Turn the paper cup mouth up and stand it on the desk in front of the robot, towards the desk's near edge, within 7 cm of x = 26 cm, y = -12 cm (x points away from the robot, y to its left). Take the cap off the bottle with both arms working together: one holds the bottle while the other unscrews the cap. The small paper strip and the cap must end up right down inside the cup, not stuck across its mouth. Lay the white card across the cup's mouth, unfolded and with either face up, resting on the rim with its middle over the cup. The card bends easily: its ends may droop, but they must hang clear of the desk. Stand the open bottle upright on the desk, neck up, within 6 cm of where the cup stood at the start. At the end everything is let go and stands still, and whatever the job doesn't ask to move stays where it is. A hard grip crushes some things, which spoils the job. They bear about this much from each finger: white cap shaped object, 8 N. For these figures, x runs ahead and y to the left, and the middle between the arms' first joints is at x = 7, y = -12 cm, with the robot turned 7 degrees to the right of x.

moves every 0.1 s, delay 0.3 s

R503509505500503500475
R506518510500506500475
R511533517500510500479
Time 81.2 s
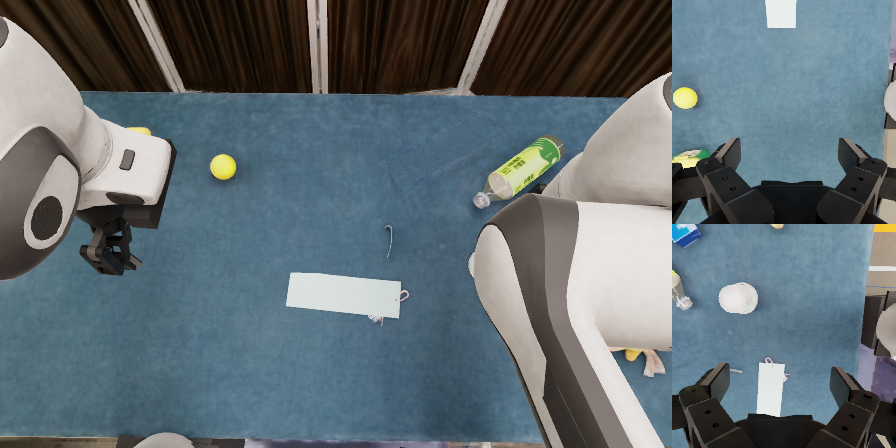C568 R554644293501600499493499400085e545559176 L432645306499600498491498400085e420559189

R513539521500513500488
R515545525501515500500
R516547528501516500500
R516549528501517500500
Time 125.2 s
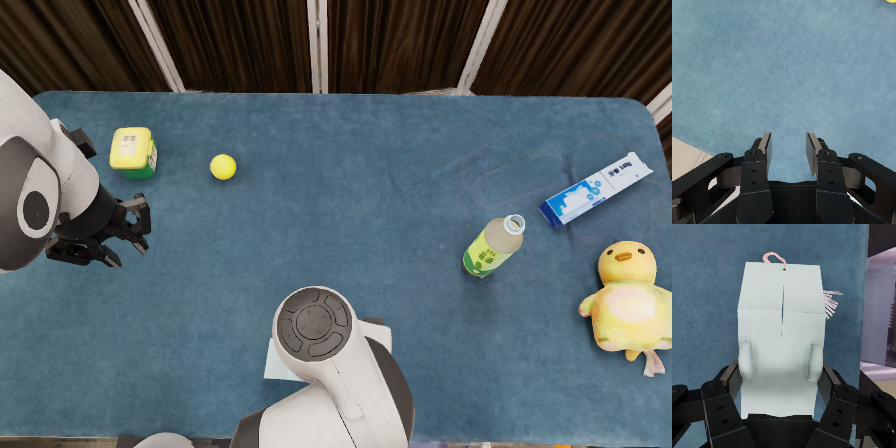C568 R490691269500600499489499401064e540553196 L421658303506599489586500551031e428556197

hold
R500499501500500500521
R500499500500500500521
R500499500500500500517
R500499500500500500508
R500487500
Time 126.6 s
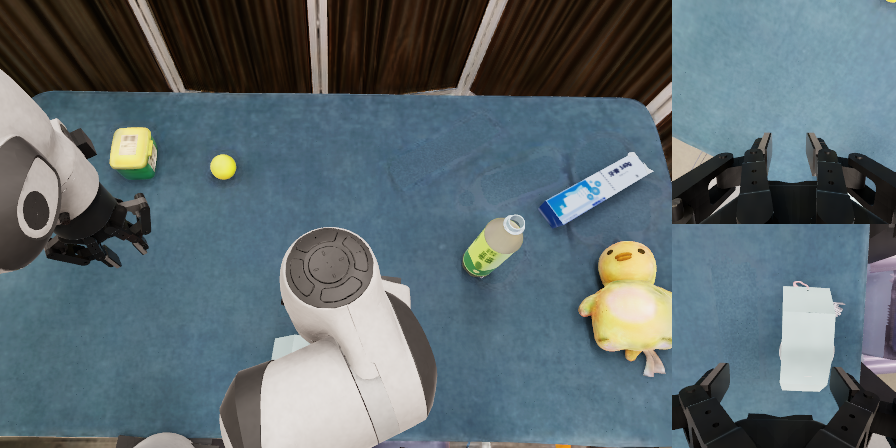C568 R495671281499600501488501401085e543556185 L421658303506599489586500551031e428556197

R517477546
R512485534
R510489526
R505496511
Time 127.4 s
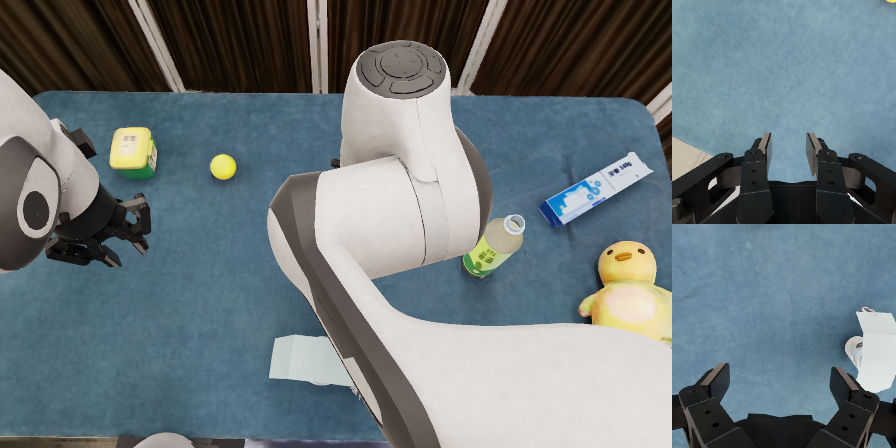C568 R507657312499600500489500401085e540552205 L421658303506599489586500551031e428556197

hold
hold
hold
hold
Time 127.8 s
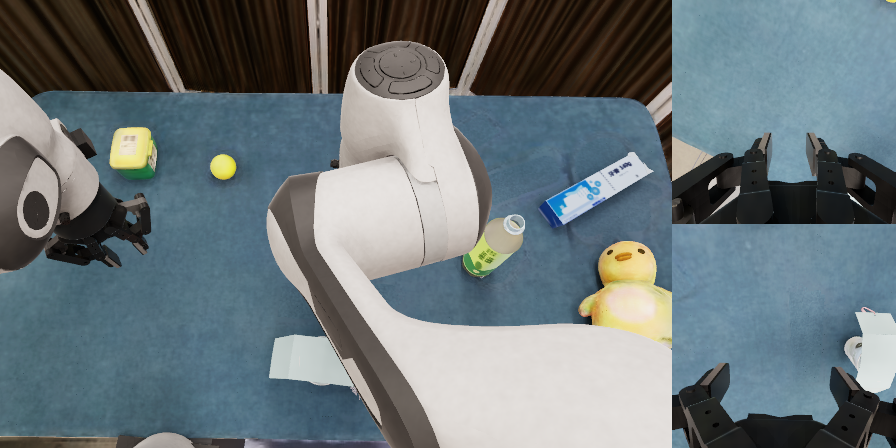C568 R507657312499600500489500401085e540552205 L421658303506599489586500551031e428556197

hold
hold
hold
hold
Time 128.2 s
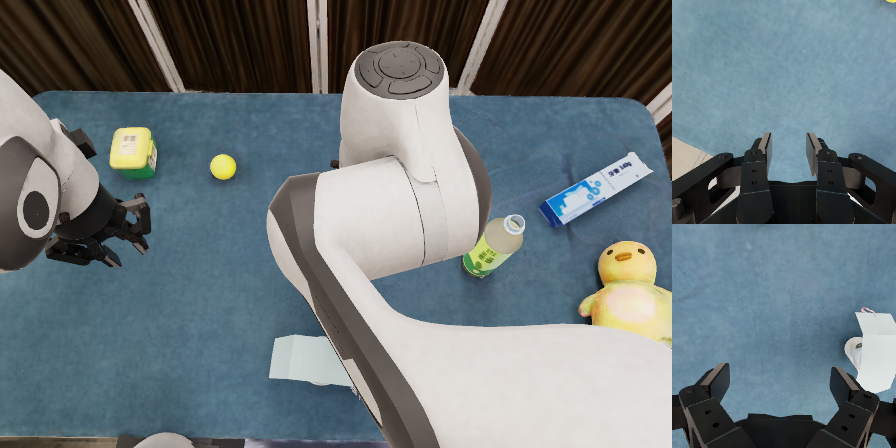C568 R507657312500600500489500401085e540552205 L421658303506599489586500551031e428556197

hold
hold
hold
hold
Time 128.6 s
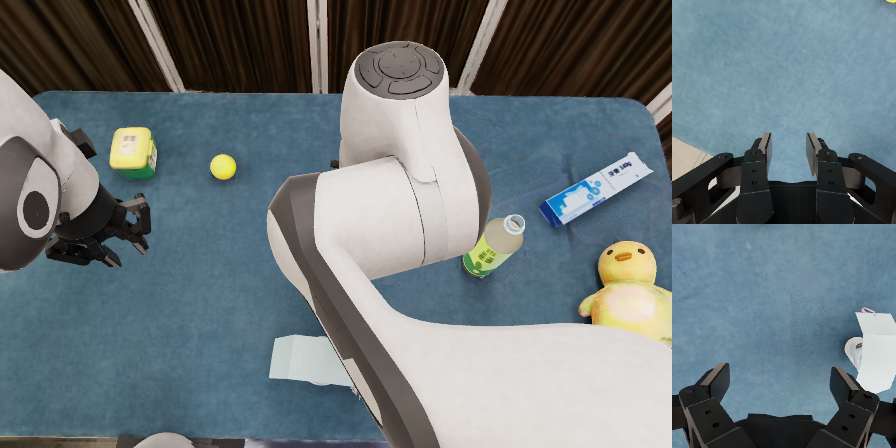C568 R507657312500600500489500401085e540552205 L421658303506599489586500551031e428556197

done
